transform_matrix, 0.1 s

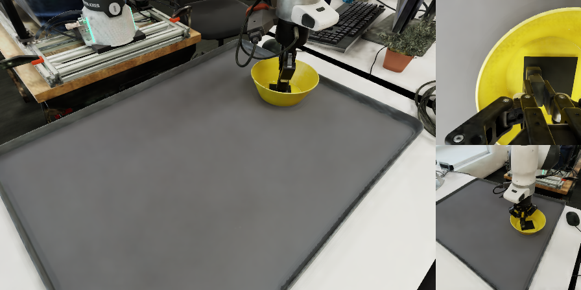R 555 194 58, -1 0 -100, -67 75 1, 16. Camera 920 -354 475, -52 46 -72, 66 75 1
matrix: -0.747 -0.665 -0.008 0.555 -0.665 0.747 0.005 0.194 0.003 0.009 -1.000 0.058; gripper: 0.016

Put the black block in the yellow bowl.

matrix: -0.747 -0.664 -0.009 0.557 -0.664 0.747 0.000 0.194 0.007 0.005 -1.000 0.057; gripper: 0.000
